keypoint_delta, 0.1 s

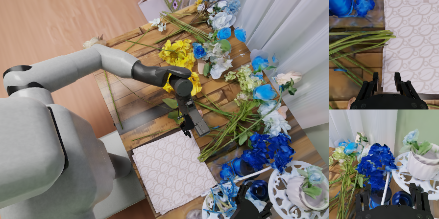R 290 691 -81, 72 29 63, 66 -3 -75, 72. L 122 872 141, 27 81 -52, -90 2 -43, 31. Camera 964, 0 96 27, 100 0 0

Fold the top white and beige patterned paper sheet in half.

L516530474491501502485503494
